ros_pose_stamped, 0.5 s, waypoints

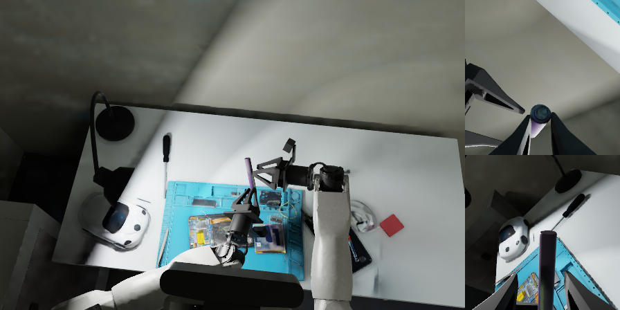R 565 -48 180, 13 96 -24, 73 -26 -63, 41. L 516 -33 129, 97 -20 -11, 9 77 -63, 18. Camera 70 -1 1326, 42 3 -91, 10 -99 2
right_pose: {position: {x: 0.5646, y: -0.0478, z: 0.1805}, orientation: {x: -0.735, y: -0.278, z: -0.297, w: 0.542}}
right_gripper: {position: 0.0407}
left_pose: {position: {x: 0.5159, y: -0.0327, z: 0.1291}, orientation: {x: -0.178, y: 0.723, z: -0.288, w: 0.602}}
left_gripper: {position: 0.0178}

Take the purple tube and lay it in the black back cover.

right_pose: {position: {x: 0.5740, y: -0.0217, z: 0.1714}, orientation: {x: -0.744, y: -0.272, z: -0.281, w: 0.542}}
right_gripper: {position: 0.0417}
left_gripper: {position: 0.0034}
